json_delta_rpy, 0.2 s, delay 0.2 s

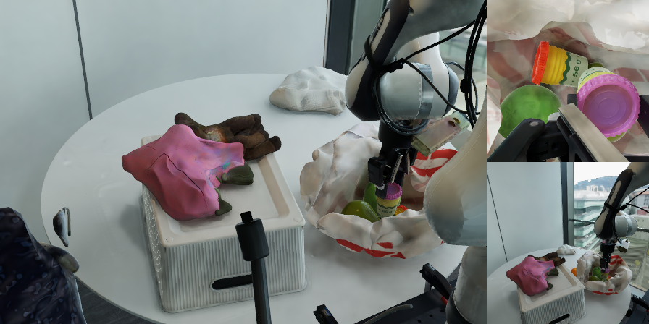R 413 -133 138, -1 2 -100, -32 95 2, 52. Camera -501 641 1017, 73 -36 -57, -44 -90 0

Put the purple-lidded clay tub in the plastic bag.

{"arm": {"position": {"x": -0.6, "y": -0.6, "z": -8.1}, "grip": 0.12}}
